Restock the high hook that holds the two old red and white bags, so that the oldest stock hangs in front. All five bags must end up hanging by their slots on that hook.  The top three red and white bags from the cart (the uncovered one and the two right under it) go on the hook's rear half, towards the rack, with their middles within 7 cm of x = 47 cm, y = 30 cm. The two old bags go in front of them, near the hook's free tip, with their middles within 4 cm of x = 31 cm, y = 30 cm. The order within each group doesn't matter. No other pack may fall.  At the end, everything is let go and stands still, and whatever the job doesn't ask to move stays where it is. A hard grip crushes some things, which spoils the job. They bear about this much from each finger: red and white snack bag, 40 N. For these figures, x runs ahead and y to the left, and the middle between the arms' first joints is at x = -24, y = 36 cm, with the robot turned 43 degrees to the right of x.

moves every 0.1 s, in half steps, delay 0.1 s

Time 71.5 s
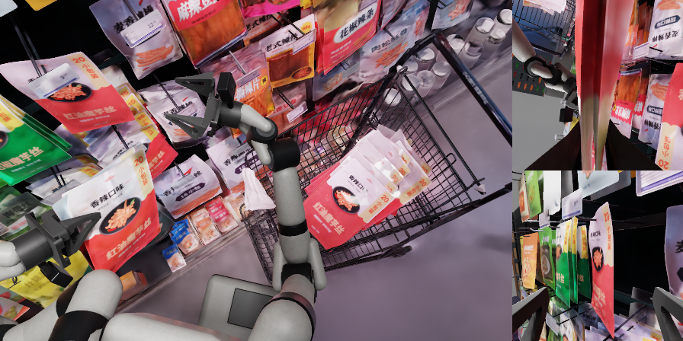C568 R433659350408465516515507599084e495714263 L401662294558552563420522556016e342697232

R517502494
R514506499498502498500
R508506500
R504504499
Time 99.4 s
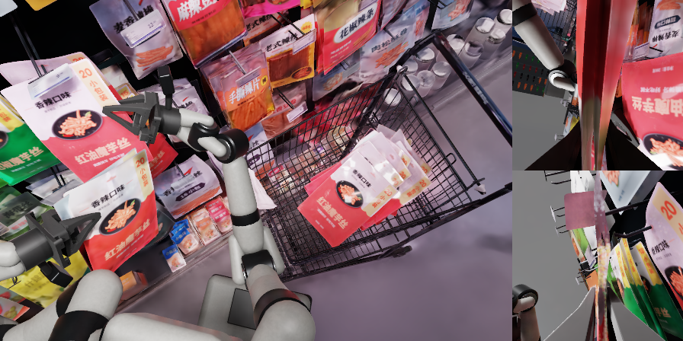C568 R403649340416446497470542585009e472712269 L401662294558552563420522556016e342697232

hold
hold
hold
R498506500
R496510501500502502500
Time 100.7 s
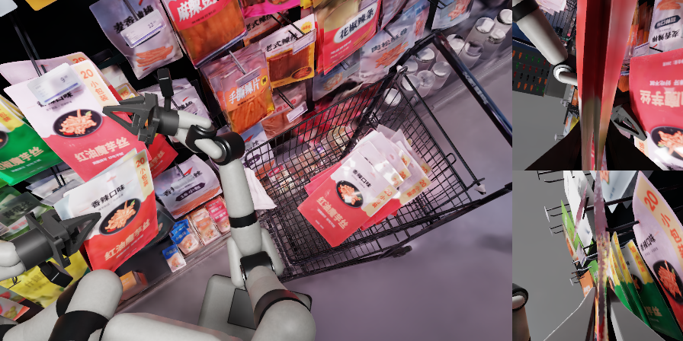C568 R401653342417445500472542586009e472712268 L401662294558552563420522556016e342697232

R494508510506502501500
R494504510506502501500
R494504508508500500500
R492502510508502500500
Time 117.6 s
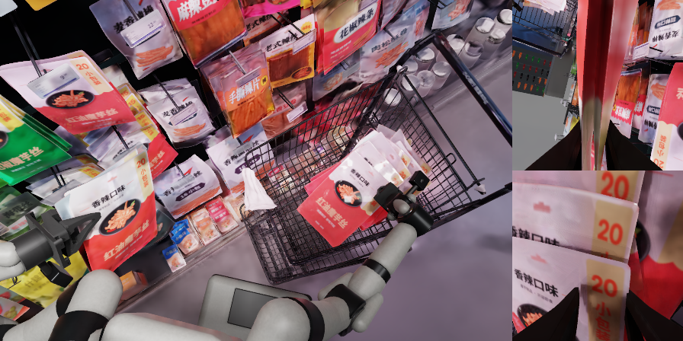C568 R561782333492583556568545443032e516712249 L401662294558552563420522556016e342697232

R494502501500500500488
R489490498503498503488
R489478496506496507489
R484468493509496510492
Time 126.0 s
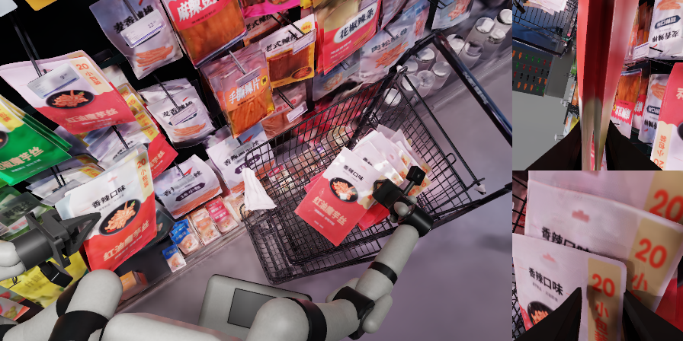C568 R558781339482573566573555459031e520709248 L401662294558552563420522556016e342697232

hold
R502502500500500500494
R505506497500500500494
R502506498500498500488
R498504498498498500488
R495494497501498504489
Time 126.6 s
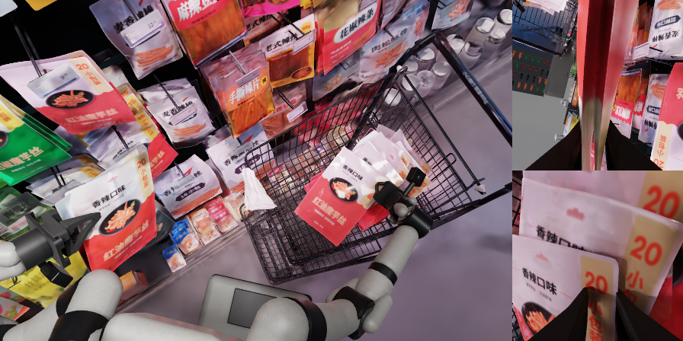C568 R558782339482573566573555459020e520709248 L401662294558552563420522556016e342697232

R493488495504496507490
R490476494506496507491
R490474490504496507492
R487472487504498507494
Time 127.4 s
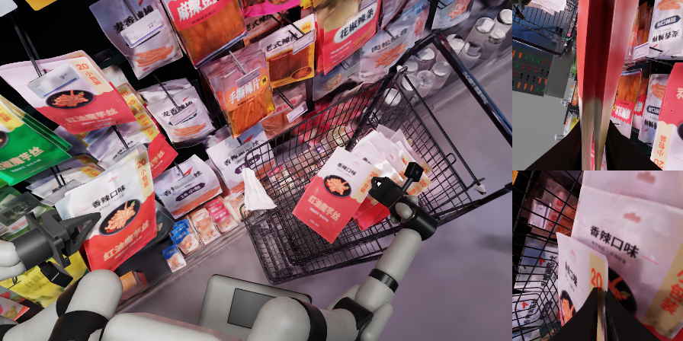C568 R552770340472564572569565469005e520713242 L401662294558552563420522556016e342697232

R476460495
R487478497
R495494497500500500504
R501500496
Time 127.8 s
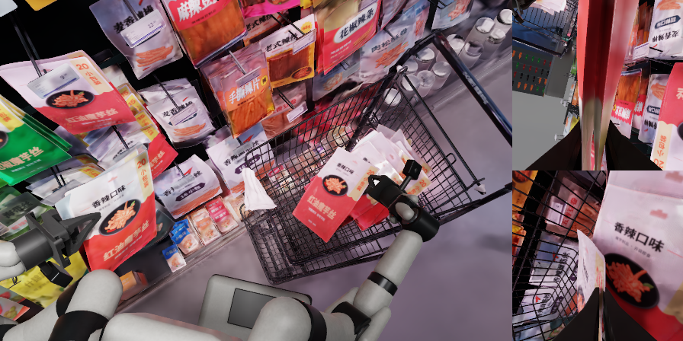C568 R548764340470562572568567471003e519715240 L401662294558552563420522556016e342697232

R501502496
R501504496
R501504496
R501502496
R501502496
hold
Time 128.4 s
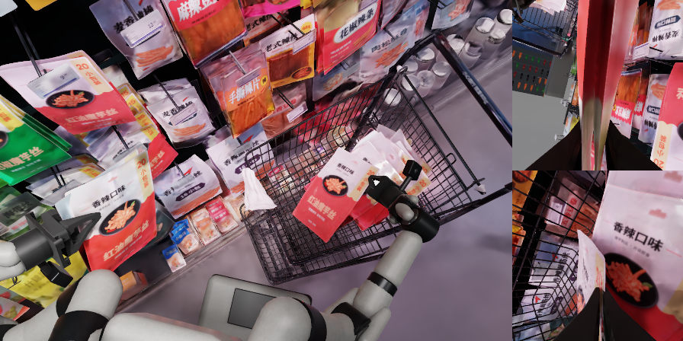C568 R549764339470562572568567471002e518715240 L401662294558552563420522556016e342697232

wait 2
R492486510498504500500
R485470522496508501500
R477464544497520503500
R472472558495530505500
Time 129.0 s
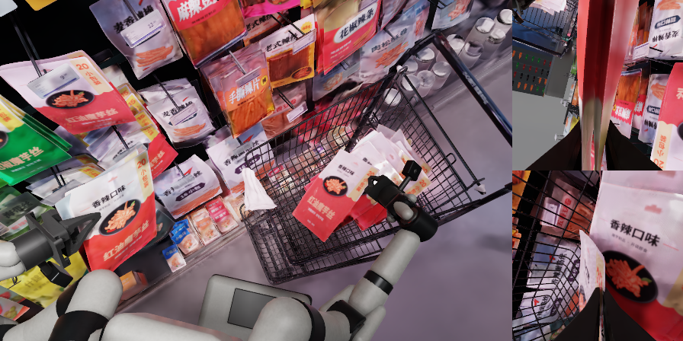C568 R548763339474566571566565464002e514717243 L401662294558552563420522556016e342697232

R472470568497536505500
R474468567499536504500
R476474567498536502500
R480480566498536502500
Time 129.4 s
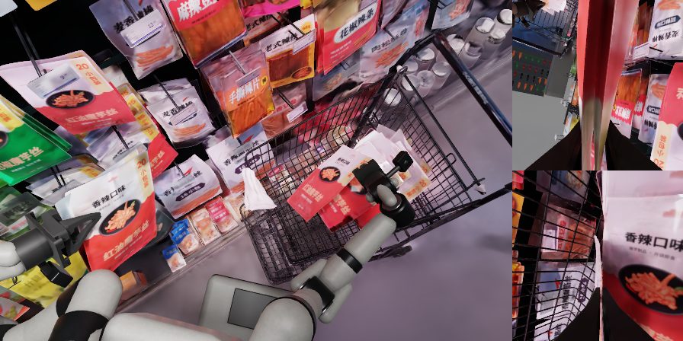C568 R543761349490570570554563445002e499718256 L401662294558552563420522556016e342697232

R478498567499536504504e426464572
R478514565497536503500e434454571
R475520561502524502500
R470518556506512501500
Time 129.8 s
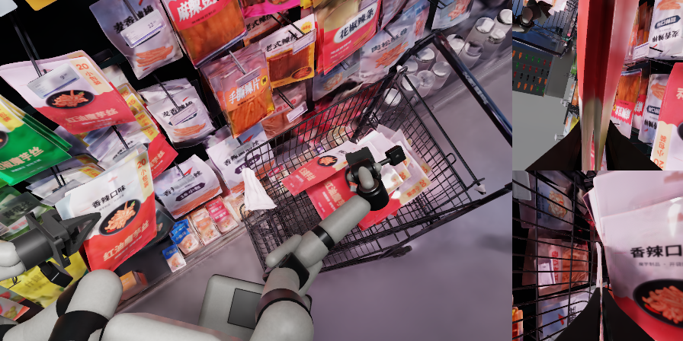C568 R542764358507574567538560429001e487712267 L401662294558552563420522556016e342697232

R486520538505508497500
R491520533505504495500e489474525
R485520532505500497514e488470527
R480516531504502499506
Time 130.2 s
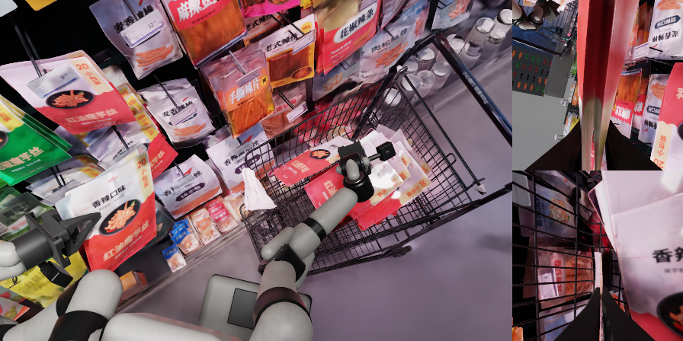C568 R540770364512573567535560428003e485709271 L401662294558552563420522556016e342697232

R477510532506502499508
R481514523
R469506515506498499515
R455502508504498499511e452500505
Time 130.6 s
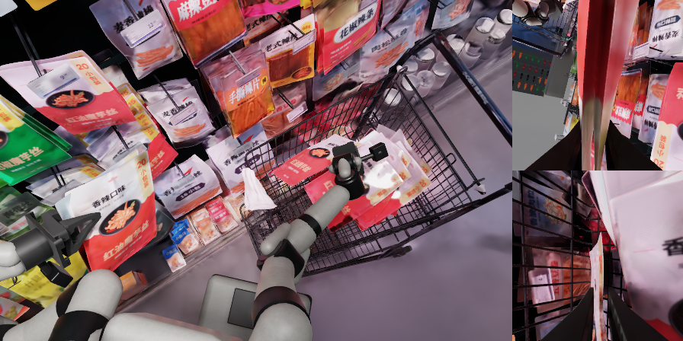C568 R536775366513573567534560428011e485706273 L401662294558552563420522556016e342697232

R440500499504498499510e427504502
R431504493505498503505
R443506495
R458504495
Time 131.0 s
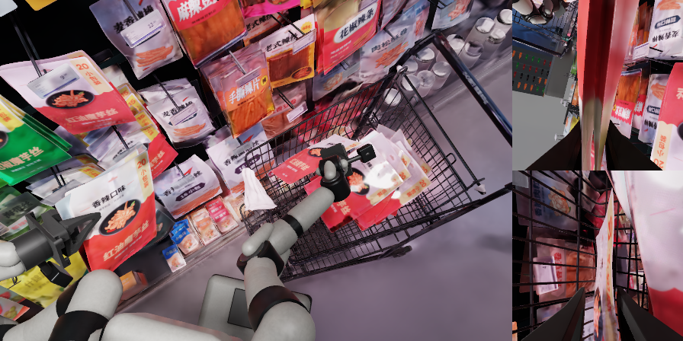C568 R528774366514571568535561429025e474708273 L401662294558552563420522556016e342697232

R466496495502498502500
R466492502
R468494503
R476494503502496502500
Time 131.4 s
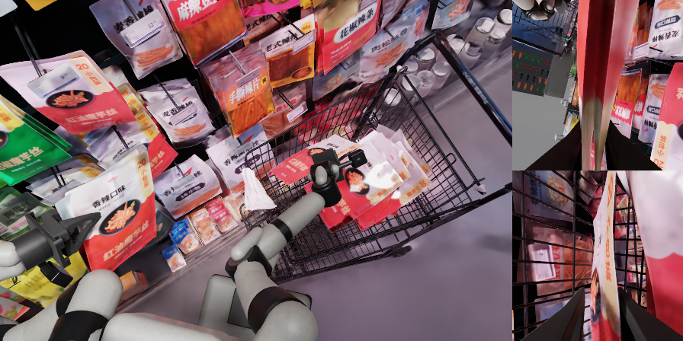C568 R521776363513572568535561429026e467710271 L401662294558552563420522556016e342697232

R482494504
R485494506502498500494
R483490508504498499494
R479490507504498501489
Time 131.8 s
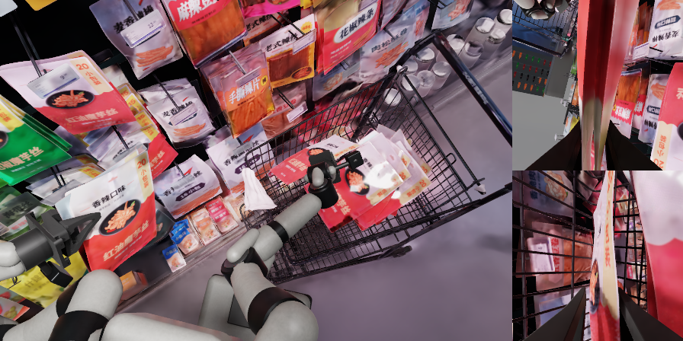C568 R519777362512573568535561429024e465710270 L401662294558552563420522556016e342697232

R481494504504500501493
R485494507504498501492
R490492510
R495490513
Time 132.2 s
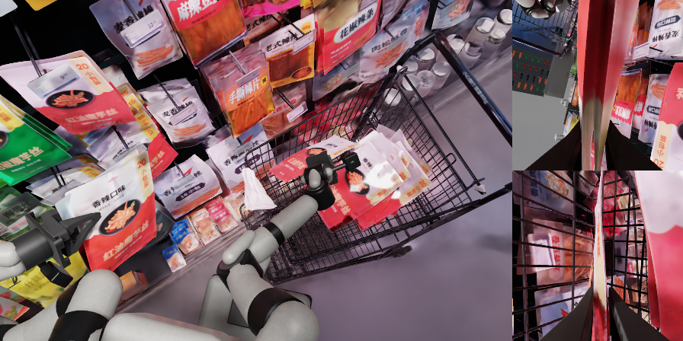C568 R517777361512572568535561429012e462711269 L401662294558552563420522556016e342697232

R492490512
R494490512
R493490514
R494492512
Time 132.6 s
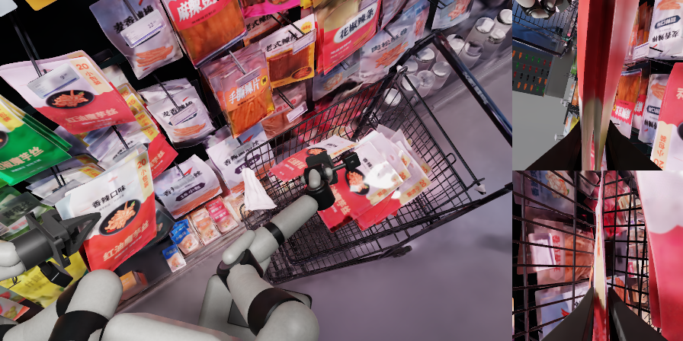C568 R517776361512572568535561429011e462711269 L401662294558552563420522556016e342697232

R495496507
R495496505
R497498505
R497496505
hold
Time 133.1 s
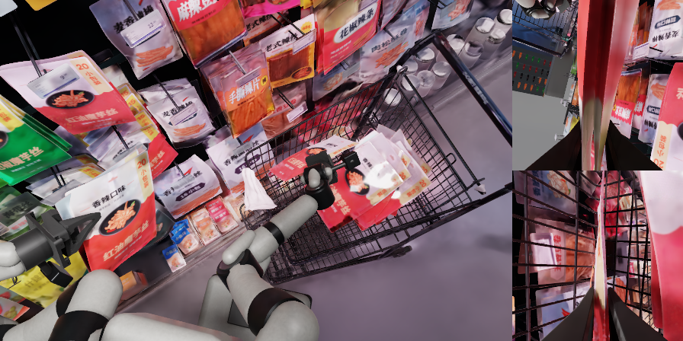C568 R517776361512572569536561429011e462711269 L401662294558552563420522556016e342697232

hold
R497498503
R506460501494494493495
R516422496491486488495
R527400494489486486495
R538392495492488483504
R534394494494484481500
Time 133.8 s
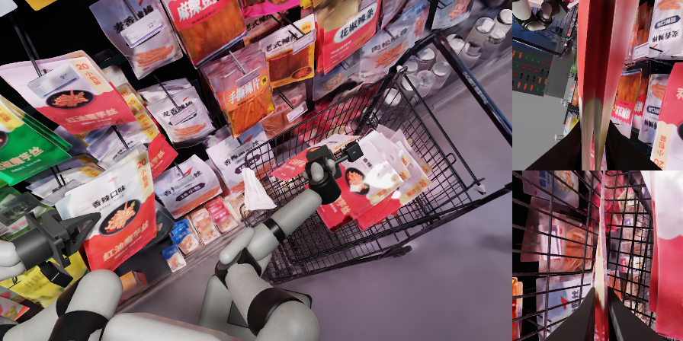C568 R517764360509576565546555430009e462710270 L401662294558552563420522556016e342697232

R536396494495480479500
R540412489500478473500
R537422491506474472500
R533440490511472475500e551536472
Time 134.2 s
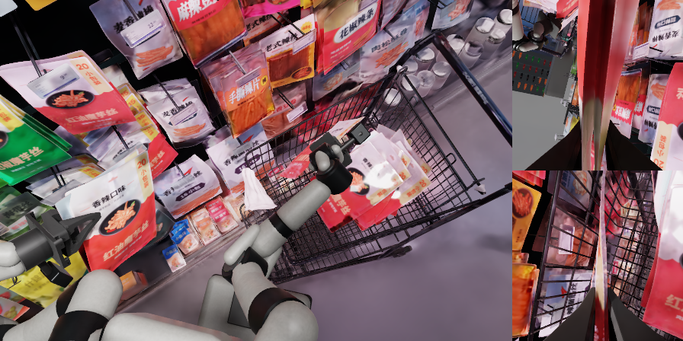C568 R520745360508575565564547439009e466711270 L401662294558552563420522556016e342697232

R530452487511472475500e557536464
R528450489513474475500
R527450492513472475500
R527450492515472474500
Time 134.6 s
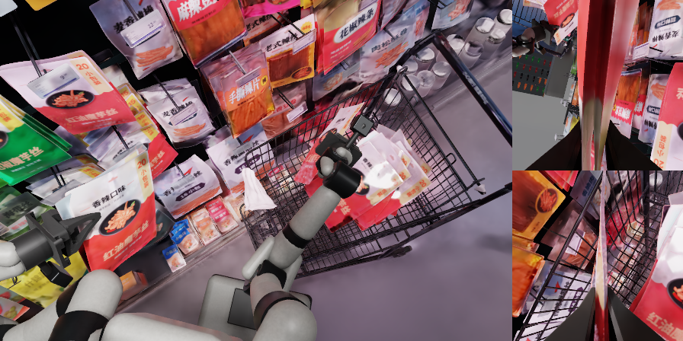C568 R523735359504568573581540458009e477718263 L401662294558552563420522556016e342697232

R525446492515472474500
R521444491517470478500
R517440492520470479500
R520440487522470479500
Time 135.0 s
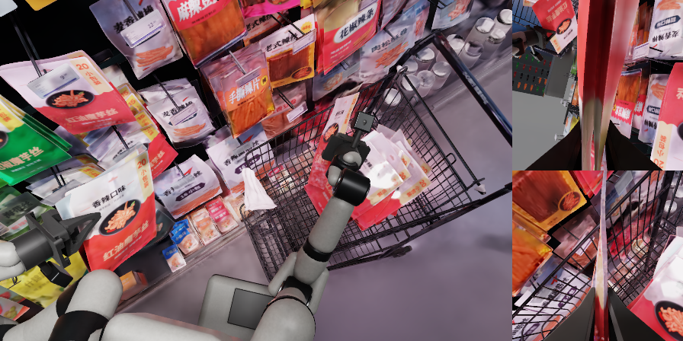C568 R524728357496562578592534478009e490721255 L401662294558552563420522556016e342697232

R511442485525470482500e579498441
R508446480526472486500
R508448473526474490500
R503448469527474494500
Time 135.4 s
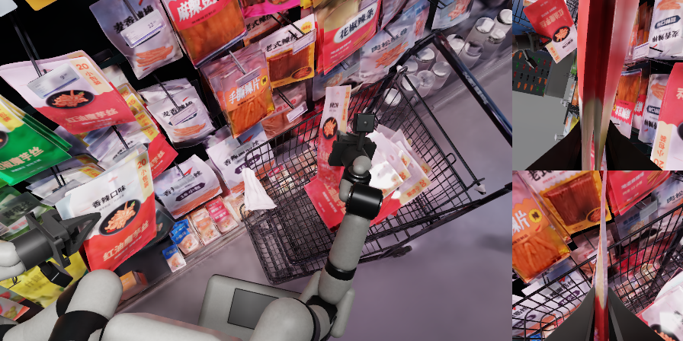C568 R524717354481548585596526507009e505722243 L401662294558552563420522556016e342697232

R493450469528472498500
R490450467530472497500
R490452467530472497500
R488452466529472500500
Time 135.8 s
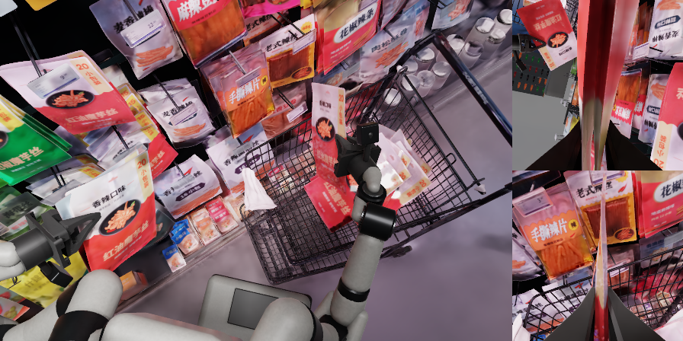C568 R521709348462532587592524531009e510723233 L401662294558552563420522556016e342697232

R484450467529472502500
R481448470527472502500e520494469
R475450473527472502500e521492477
R473452480525472502500
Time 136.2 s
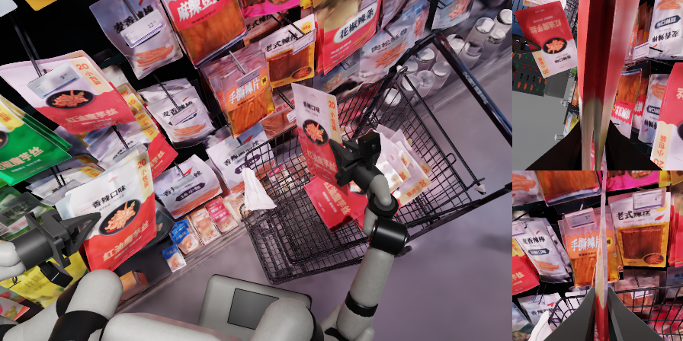C568 R515701342443514581582520554009e512723227 L401662294558552563420522556016e342697232

R467454483522470505500
R455452492521468510500
R444448498519466510500
R437450504515466513500
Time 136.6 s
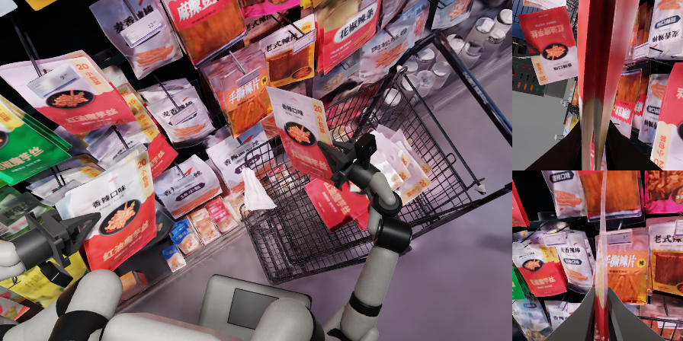C568 R507694339426500567566517573009e513722228 L401662294558552563420522556016e342697232

R440452508513470511500
R461462507512482508500
R461460507512480508500
R451458509511474512500
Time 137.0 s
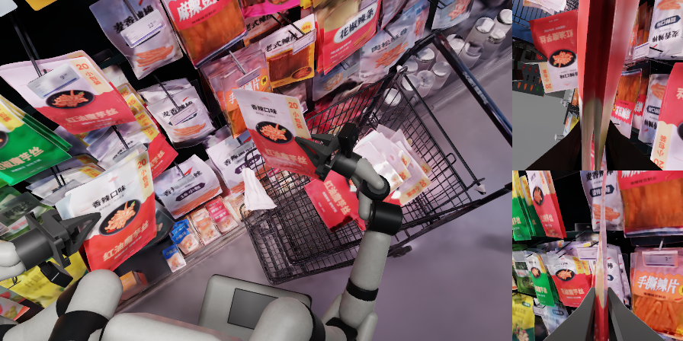C568 R495689340415491551549518585009e514720233 L401662294558552563420522556016e342697232

R452462507509478510500
R454458504508482508500
R450462507509480510500
R444464505507476511500
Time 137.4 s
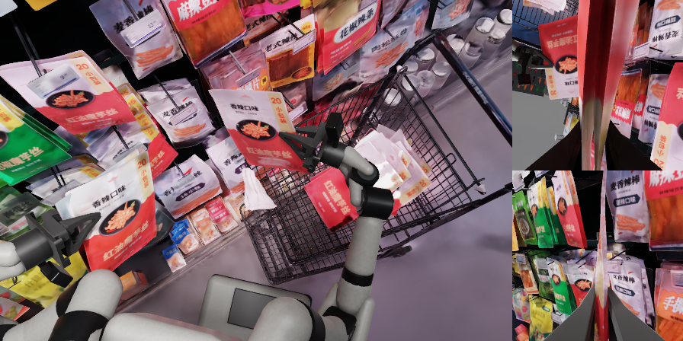C568 R485684341408484537534519592009e514719239 L401662294558552563420522556016e342697232

R446464504504480509500
R444462505504480507500
R431464504500476510500
R431468504498478509500
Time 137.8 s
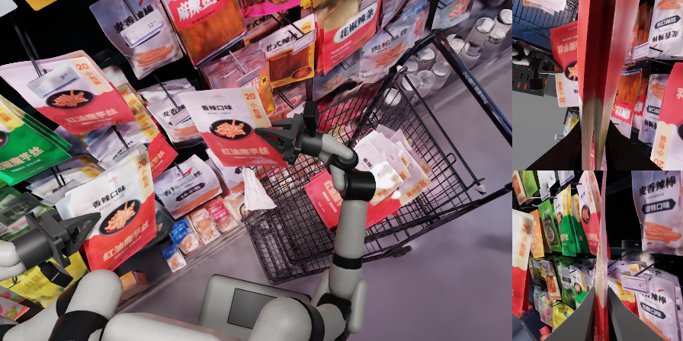C568 R474681342405478523519520596009e512717245 L401662294558552563420522556016e342697232

R433470503497480507500
R433472503495480507500
R460476503499488504500
R459474501499490504500
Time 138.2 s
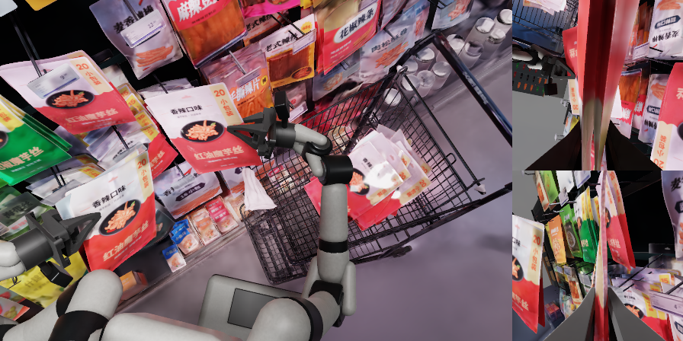C568 R459678342404474509502526597009e509715253 L401662294558552563420522556016e342697232

R447476502495486503500
R426474501493480506500
R456476504497490505500
R460476505499492504500
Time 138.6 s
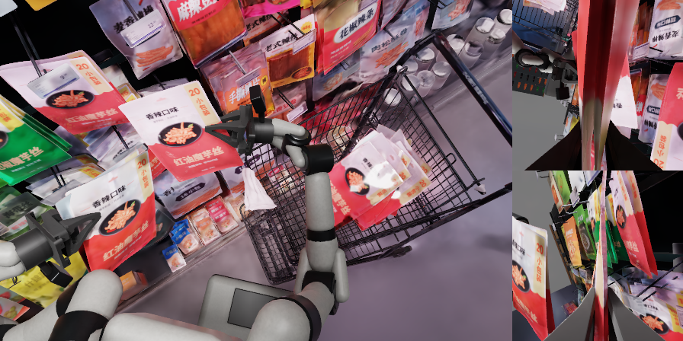C568 R446676341404472497488531594009e505712259 L401662294558552563420522556016e342697232

R454480506497490503500
R443478503497486503500
R458478504498490502500
R470480503500494502500
